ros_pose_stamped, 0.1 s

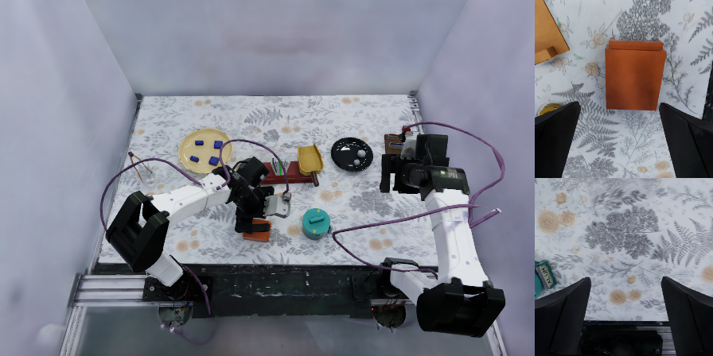R 244 -323 191, 57 0 -82, -2 -100 -1, 72. L 195 82 72, -6 -37 -93, -99 13 1, 81. Camera -174 26 968, 50 1 -87, -1 -100 -2
right_pose: {position: {x: 0.2437, y: -0.3235, z: 0.1906}, orientation: {x: -0.954, y: 0.012, z: -0.300, w: 0.001}}
right_gripper: {position: 0.0721}
left_pose: {position: {x: 0.1948, y: 0.0823, z: 0.0724}, orientation: {x: 0.648, y: -0.737, z: 0.123, w: 0.148}}
left_gripper: {position: 0.0815}

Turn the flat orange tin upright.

right_pose: {position: {x: 0.2439, y: -0.3235, z: 0.1907}, orientation: {x: -0.954, y: 0.011, z: -0.300, w: 0.002}}
right_gripper: {position: 0.0712}
left_pose: {position: {x: 0.1789, y: 0.0889, z: 0.0567}, orientation: {x: 0.637, y: -0.751, z: 0.108, w: 0.136}}
left_gripper: {position: 0.0833}
